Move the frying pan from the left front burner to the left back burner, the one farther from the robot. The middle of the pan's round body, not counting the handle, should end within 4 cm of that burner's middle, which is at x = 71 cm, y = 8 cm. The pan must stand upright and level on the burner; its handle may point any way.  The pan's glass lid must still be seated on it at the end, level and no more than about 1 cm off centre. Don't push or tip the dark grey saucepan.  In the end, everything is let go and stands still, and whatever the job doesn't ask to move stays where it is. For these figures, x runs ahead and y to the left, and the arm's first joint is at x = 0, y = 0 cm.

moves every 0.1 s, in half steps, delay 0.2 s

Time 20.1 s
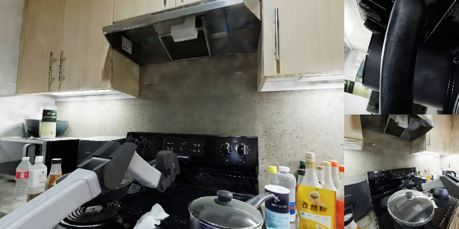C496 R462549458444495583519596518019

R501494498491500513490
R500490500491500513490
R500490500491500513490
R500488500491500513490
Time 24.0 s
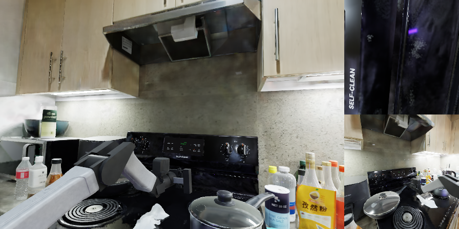C496 R503558470547504588506600493014

R448562519482494458490
R448562519484492459490
R446562518484492461490
R445560519484488461490
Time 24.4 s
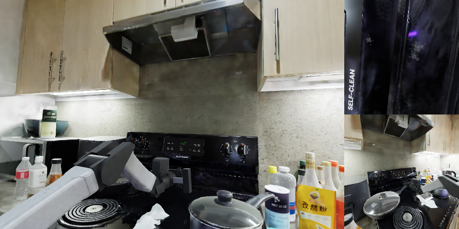C496 R503558470549504587507599492014

R443560518484488461490
R443560518484488461490
R443560518484488461490
R446560518484486461490
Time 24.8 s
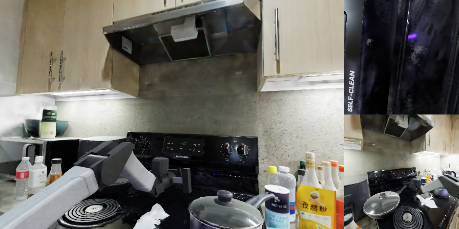C496 R504558470550504586508599491014

R447558516484486466490
R450560515480486468490
R455562511476486470490
R467564507473488471490
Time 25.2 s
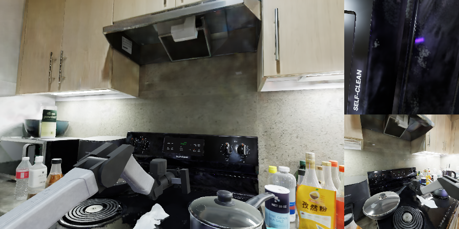C496 R502557471551497586511599497013

R483566501471492472490
R502566494471496472490
R519564489471500472490
R526562486471502472490
